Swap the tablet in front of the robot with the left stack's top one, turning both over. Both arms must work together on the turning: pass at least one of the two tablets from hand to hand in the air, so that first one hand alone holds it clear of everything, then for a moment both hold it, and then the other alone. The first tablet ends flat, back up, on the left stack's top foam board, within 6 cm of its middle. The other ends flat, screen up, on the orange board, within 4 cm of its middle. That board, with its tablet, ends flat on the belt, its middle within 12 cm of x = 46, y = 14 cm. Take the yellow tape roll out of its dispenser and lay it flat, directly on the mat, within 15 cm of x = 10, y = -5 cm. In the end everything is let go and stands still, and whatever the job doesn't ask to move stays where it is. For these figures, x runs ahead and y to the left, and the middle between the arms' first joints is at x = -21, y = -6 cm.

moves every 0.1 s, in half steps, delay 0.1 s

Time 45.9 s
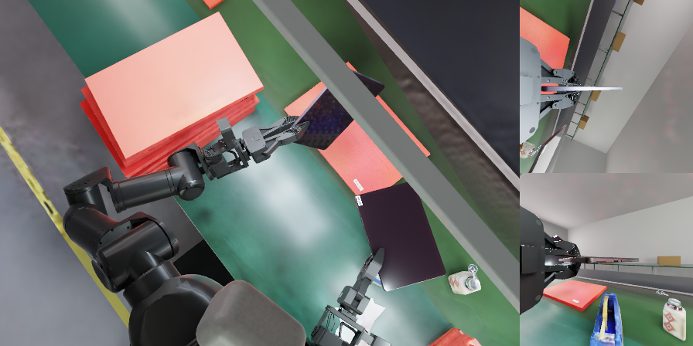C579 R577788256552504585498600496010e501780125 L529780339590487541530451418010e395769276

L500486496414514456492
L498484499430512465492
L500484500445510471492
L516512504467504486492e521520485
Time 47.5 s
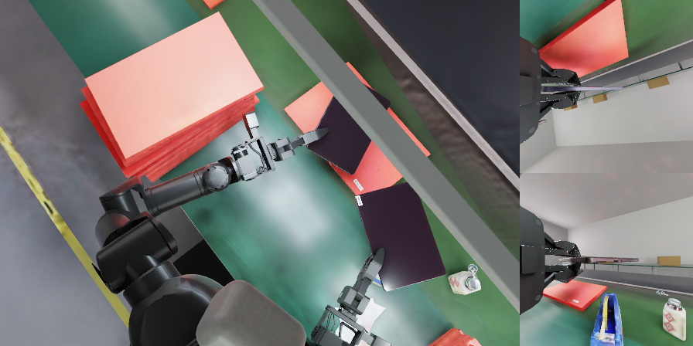C579 R577788256552504585498600496010e501780125 L547810342589512543523405481010e415781274

L539538512494496500492
L542548509492496499492
L533528505493498497492
L527520507496498494492
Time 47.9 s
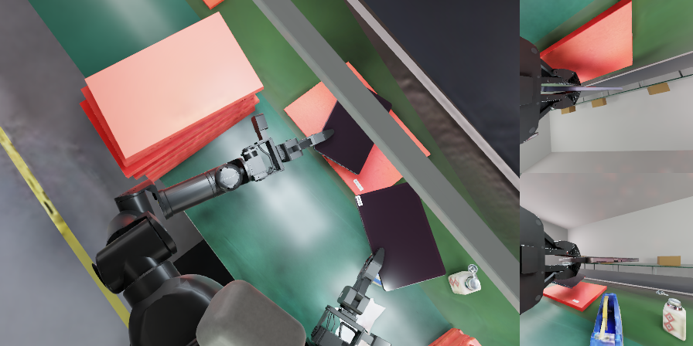C579 R577788256552504585498600496010e501780125 L552820344588517545526405486010e423783274

L527518509497496492492
L526520506496496494492
L523512503499498493492
L520504504499498493492
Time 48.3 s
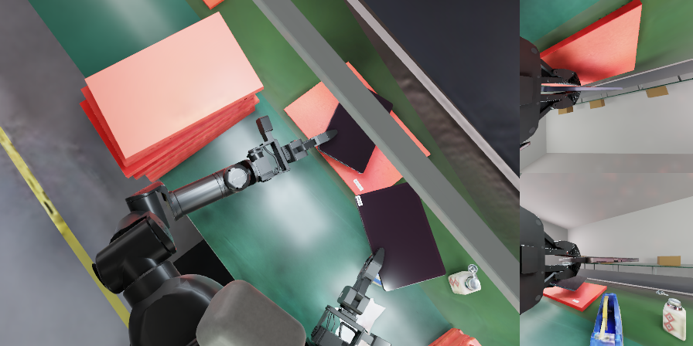C579 R577788256552504585498600496010e501780125 L556826345587517547525404488010e429785274

L518502503498498495492
L517500501499498493492
L516498502499500493492
L514500502499500493492
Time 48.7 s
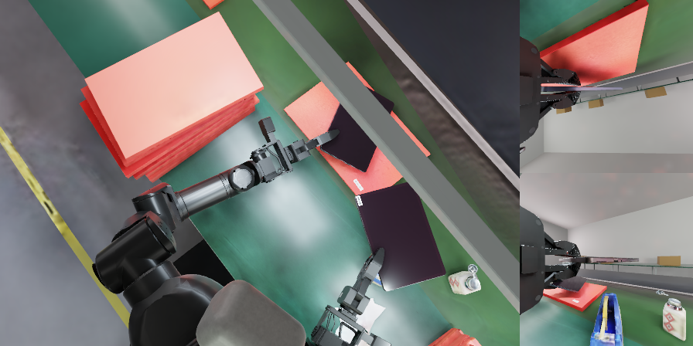C579 R577788256552504585498600496010e501780125 L558829346586517548525404489010e433785273

L514498502499498493492
L513496499
L512490498
L509486499
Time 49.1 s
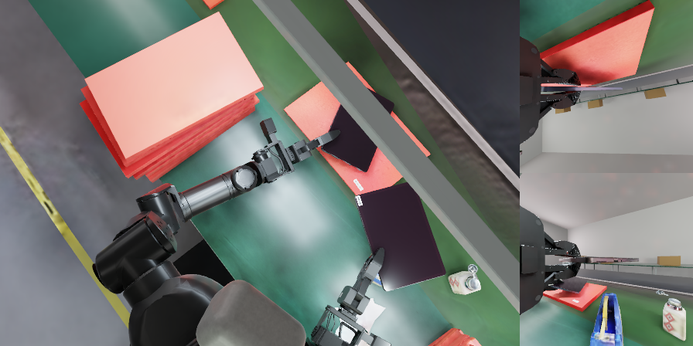C579 R577788256552504585498600496010e501780125 L559831347586517549524403491010e435785273

L510486498
L510486498
L507490499
L503494499
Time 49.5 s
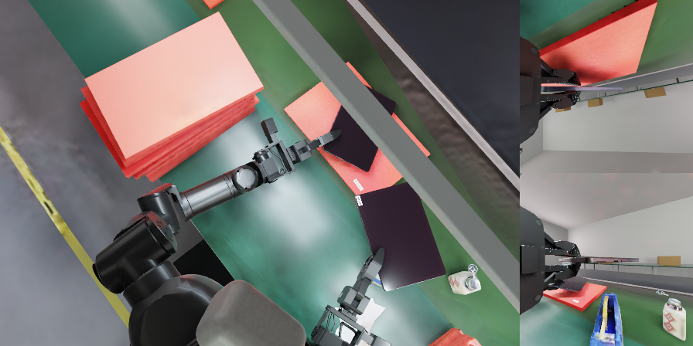C579 R577788256552504585498600496010e501780125 L560830347586515548523403490010e436785273

L503496499
hold
hold
hold
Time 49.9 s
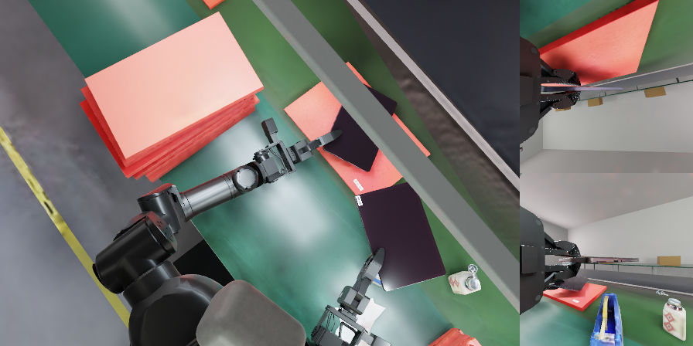C579 R577788256552504585498600496010e501780125 L560829347586515548522403490010e437785273

hold
L505516498
L509532495
L507538494
L505534498
Re516498493 L504520502501500503514
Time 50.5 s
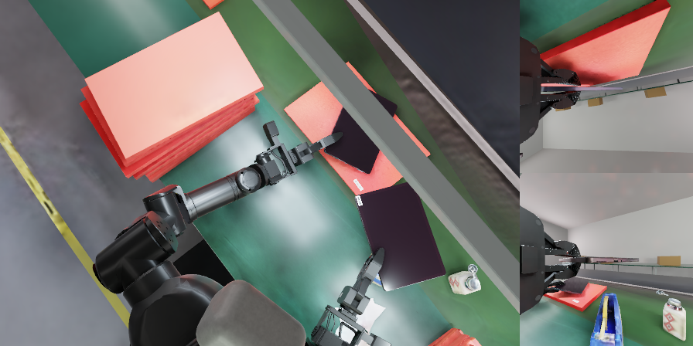C579 R577788256552504585498600496010e501780125 L561834346586514548521403491010e439785273

Re518498492 L503512499
R498498504 L501504498499500502515
L500506496497500503508e493496512
L499508497490500509509e486496514
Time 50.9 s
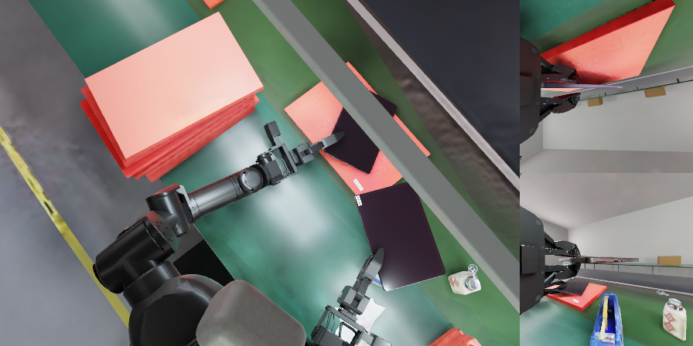C579 R577788256552504585498600496010e503780124 L562835346586514549521403491025e441785274

L499514497485500515507
L496514498478498517506
L493518497472496521500
L487518499471496523500
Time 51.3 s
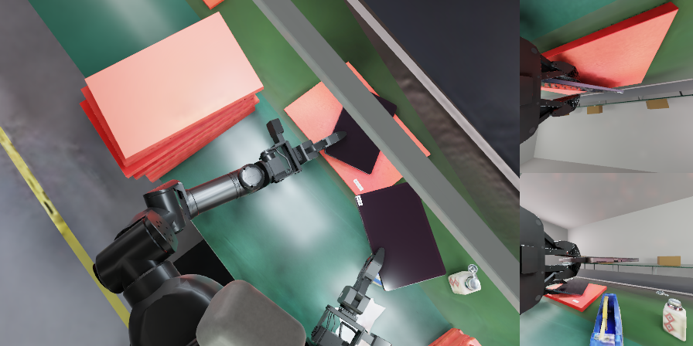C579 R577788256552504585498600496010e503780124 L563836346583529547531405504032e439784276

L488514497472496521500
Re511498494 L482514497479496515500
Re511498494 L481510494485498511500
R498498516 L468516489492500508500
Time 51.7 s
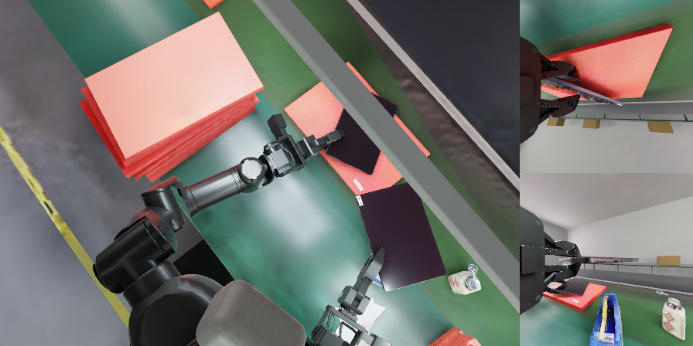C579 R577788256552504585498600496010e505780125 L561838345577548542542412522033e437784276

R496496531500496500491 L461516484
R497494540500494500491 L457520478
R499494539501494498491 L459518479
R498494540503494499491 L459510479
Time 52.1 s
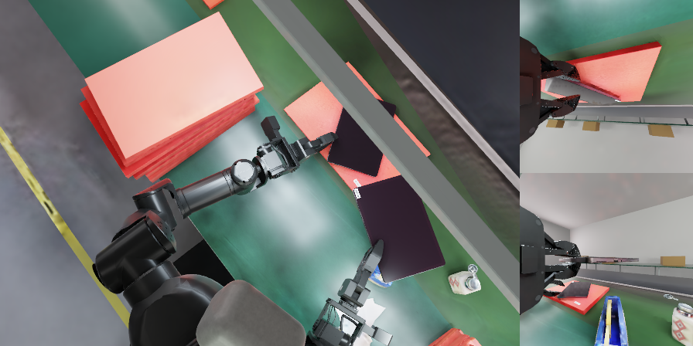C579 R576788262550504587498600496010e507782128 L556838342577548542542412522033e432784275

R498496540 L453510478496500505500
R499494539500496500491 L451496478496500505500
R497494538500494500491e532508522 L451484478
R500494532e534506518 L466470467501502498508
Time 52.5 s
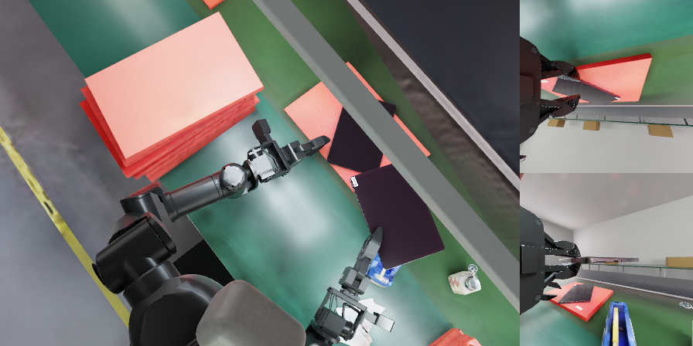C579 R576787270547503588499600497010e510784134 L549834339577548542542412523033e424784272

R499498530500496500491 L480464453504504491508
R497498527 L487462447505506487506
R500498515 L487484464502504494500
R500498515501498498491 L487484464502506494506
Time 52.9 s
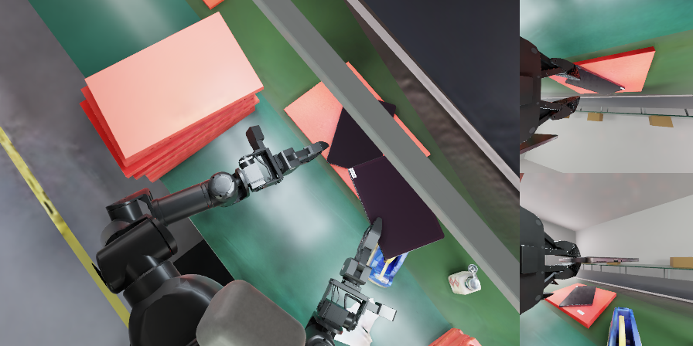C579 R575785276544503590499600498010e514785138 L547823330583539541534408518040e416783267

R501500520500496500491e524500510 L487468458506506492506
R498496525e527502513 L486464449505506489505
R499496517 L489482463502504494500
R498500516501498498491 L491484464502504494505
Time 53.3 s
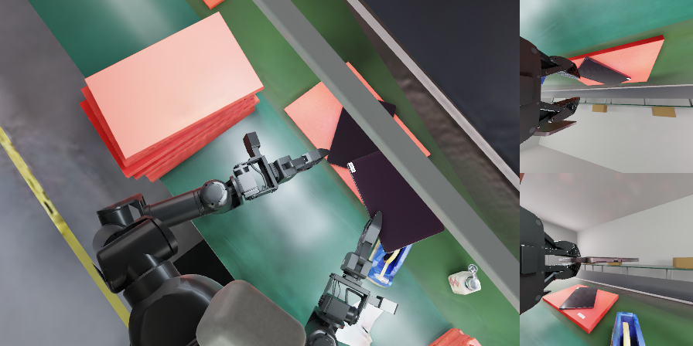C579 R575785280543502590499600498010e517786140 L546814324587530539526405514045e411783264

R501500520500496500491 L496468457504506491505
R498498525 L495462450505508489500
R502496516 L496482464502506494500
R500498515500498500491e523498507 L498484467502504496500e491500479
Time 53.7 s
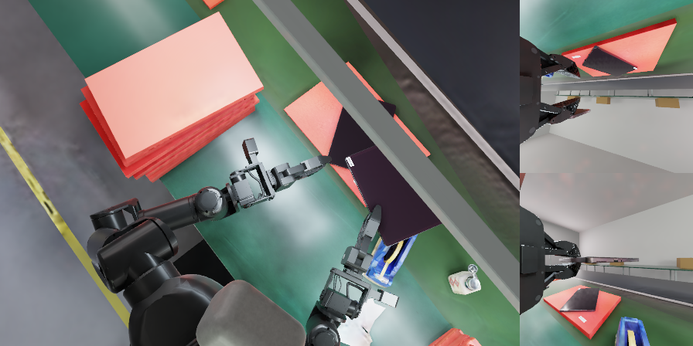C579 R575785284541502591499600499010e519786143 L546805317591520537518402509050e408782261

R501500520e528498510 L505468461505506493500
R498498525501496498491 L509456456505506489500
R498498516 L504480469502504494500
R502498516 L509482469502504496500
